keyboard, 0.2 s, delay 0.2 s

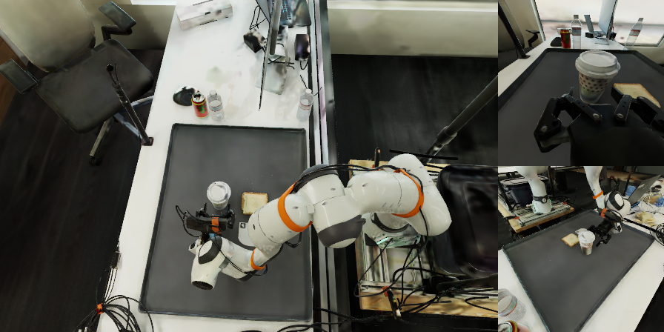R -131 1209 435, 6 37 93, 100 -2 -6, 88. Camera 1272, -1 89 45, 100 1 0

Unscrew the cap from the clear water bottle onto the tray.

> d12 r29 s12 k3
